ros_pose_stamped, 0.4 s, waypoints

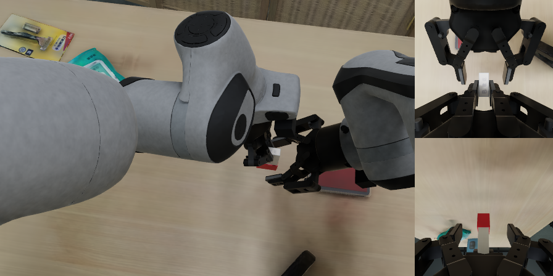R 463 -104 122, -1 71 -70, -100 -1 0, 62. L 465 -82 160, 0 -34 -94, -100 -1 0, 13. Camera 115 -35 893, 44 7 -90, 16 -99 0
right_pose: {position: {x: 0.4633, y: -0.1040, z: 0.1221}, orientation: {x: -0.655, y: 0.651, z: 0.273, w: 0.270}}
right_gripper: {position: 0.0615}
left_pose: {position: {x: 0.4648, y: -0.0821, z: 0.1597}, orientation: {x: 0.699, y: -0.694, z: 0.122, w: 0.121}}
left_gripper: {position: 0.0131}

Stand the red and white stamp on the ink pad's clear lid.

right_pose: {position: {x: 0.4633, y: -0.1040, z: 0.1221}, orientation: {x: -0.655, y: 0.651, z: 0.272, w: 0.270}}
right_gripper: {position: 0.0577}
left_pose: {position: {x: 0.4635, y: -0.0818, z: 0.1605}, orientation: {x: 0.698, y: -0.695, z: 0.121, w: 0.121}}
left_gripper: {position: 0.0001}
